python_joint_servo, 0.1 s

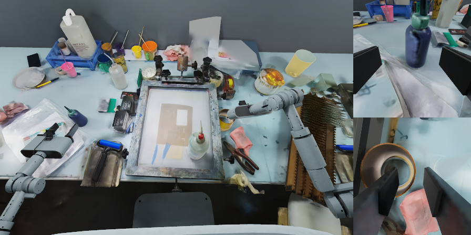R joints 138 -67 -111 -89 26 89 13, 579 -323 99, 38 4 -93, 11 -99 0, 37. L joints -78 -78 90 -109 -8 14 -2, 543 509 91, 91 -6 -42, -6 -100 0, 88. Base. Head -2 61. Camera 171 -4 827, 49 -3 -87, -3 -100 1
right.servo_j([2.401, -1.174, -1.932, -1.557, 0.456, 1.546, 0.226])
right.gripper.move(0.037)
left.servo_j([-1.368, -1.367, 1.578, -1.899, -0.140, 0.252, -0.043])
left.gripper.move(0.088)
base.move(0.000, 0.000, 0.000)
head.move(-0.033, 1.064)

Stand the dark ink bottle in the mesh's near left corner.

right.servo_j([2.397, -1.132, -1.889, -1.656, 0.503, 1.639, 0.230])
right.gripper.move(0.053)
head.move(-0.033, 1.063)
